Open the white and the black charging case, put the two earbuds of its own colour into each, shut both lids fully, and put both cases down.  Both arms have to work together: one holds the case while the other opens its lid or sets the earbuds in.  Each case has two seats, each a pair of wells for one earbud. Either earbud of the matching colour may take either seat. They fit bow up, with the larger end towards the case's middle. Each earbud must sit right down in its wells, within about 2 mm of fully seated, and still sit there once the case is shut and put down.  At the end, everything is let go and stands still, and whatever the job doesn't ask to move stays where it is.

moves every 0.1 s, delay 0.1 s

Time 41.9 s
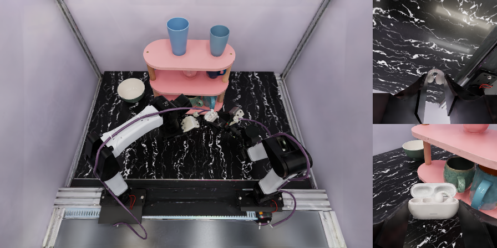C560 R527700376426487566566502575068 L475698349506599512542509410026

R442505489502519498490 L446473507506441501490
R440505493502524498490 L457477509508440500490
R437500499504528498490 L470481511509440499490
R436494501505531499490 L479486512511439499490
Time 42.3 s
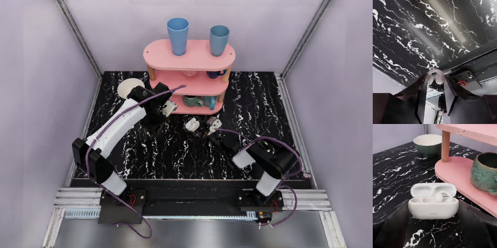C560 R506705368429491570570501571068 L463692352497599516579512440026

R436494499505533499490 L488492516512439498490
R437497496504533499490 L495498520513438498490
R444499496503531498490 L497501519511449498490
R452502496502528497490 L497502518510460499490
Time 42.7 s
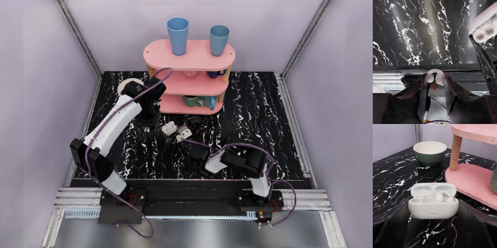C560 R476705363447487584585498553068 L461689356488597522599513496026

R468501498501524497490 L496501517510464499490
R477500498500519497490 L496499520512464499490
R491500498500513497490 L496506520511467499490
R498498499500508497490 L495513519511470499490
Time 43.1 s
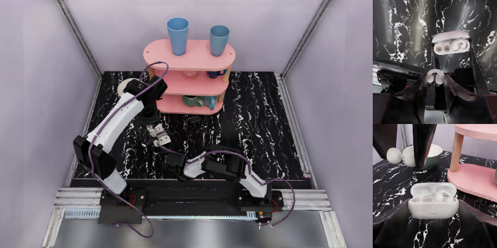C560 R466706363464486592593496536068 L462690359483596524596510527026

R501498499500505497490 L495522515509478500490
R499497498500503498490 L495530512507484501490
R497496497 L496522510507490501490
R496495497 L496510511508493500490
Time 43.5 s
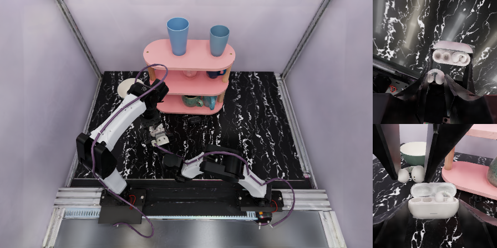C560 R468707363468488594595495532068 L462698360479595522590511541026

R495495497 L497500512508495500490
R496496497 L496498510507497500490
R497498498 L494498508506497501490
L494498507506498501490
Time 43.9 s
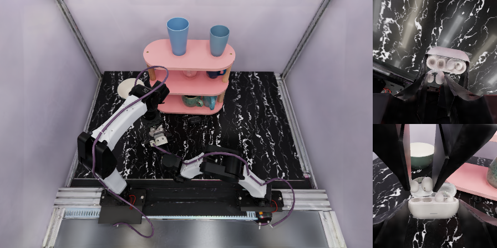C560 R466706362468487594595494532068 L463699361480595524590508544026

L494498506505498501490
L494497504504498501490
L496498503
L497500501
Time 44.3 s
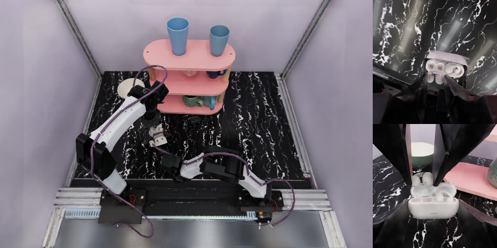C560 R466706362468487594595494532068 L461698363479594528589507545026

hold
hold
hold
hold
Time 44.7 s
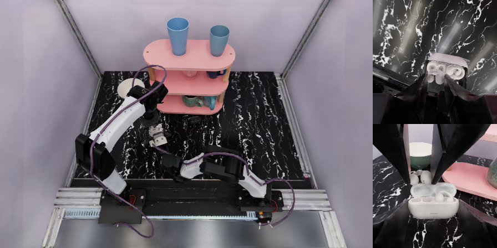C560 R466706362468487594595494532068 L461698363478593528589507546026

L500506499500499500490
L500510499501499501490
L499513499501498501490
L500511501502498501490
L502506503503499500490
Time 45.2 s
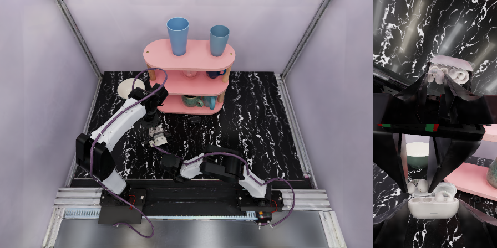C560 R466706362468487594595494532068 L460702362476593527588509547026

L503505503
L503505502
L503507501
L503507500
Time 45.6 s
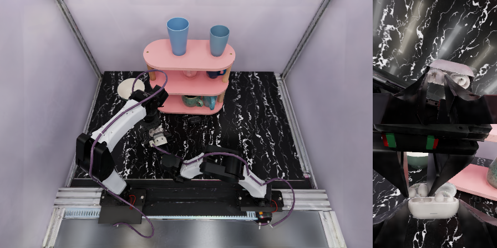C560 R466706362468487594595494532068 L460704362476593528587508548026

L504504500
L504501501
L504500500
L504500499
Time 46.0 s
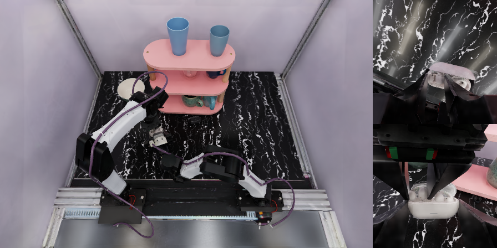C560 R466706362468488594595494532068 L460705363476593529587508549026

L504500499
L503500499
L503499499
hold
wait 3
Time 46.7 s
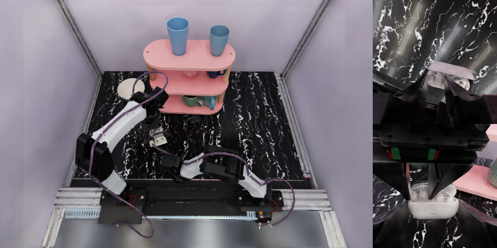C560 R466706362468488594595494532068 L460705363476593529587507549026

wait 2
L501500499
L503501499
L502501499
L502501499
L502501499500499500514
L502501499500499500507
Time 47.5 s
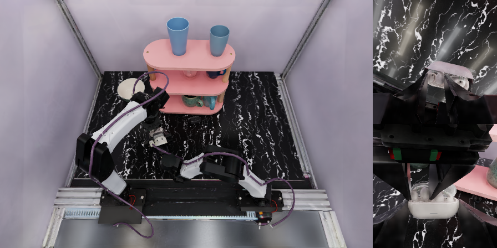C560 R466706362468488594595494532068 L460705363475592530587508548026

L501501499499499500505
L503501499
L502501499
L502501499
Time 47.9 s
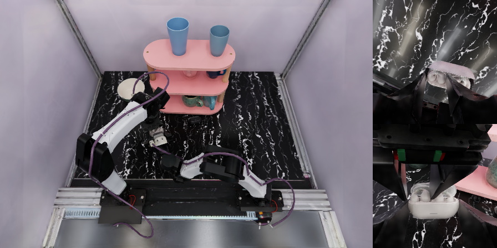C560 R467706362468488594595494531068 L460705362474592530587508549033

L502501499
L500493502
L497485504
L496472506500498494500
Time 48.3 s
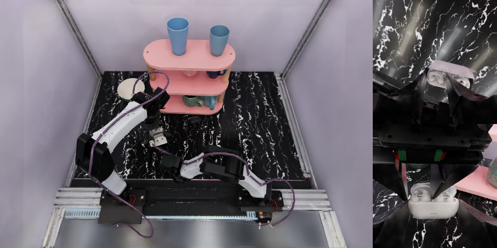C560 R466706362468487594595494532068 L461704363476592530587507549032

L494464507501497490500
R510497500501498500490 L492462505504492478500
R519493499501496501490 L493460502508488468500
R536485498503491502490 L496451498514489459500
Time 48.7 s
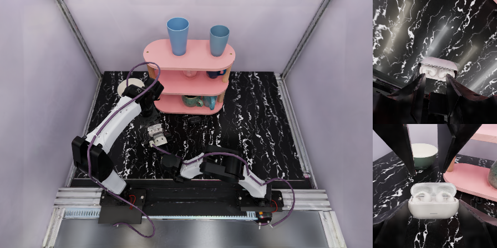C560 R466707361465487593594493535068 L460694366489594532582490556032

R549472497504488505490 L502443499520490454500
R561454499505485510490 L512441501524495452500
R567444499506482514490 L520442504527499451500
R567443491507478515490 L534452511529504451500
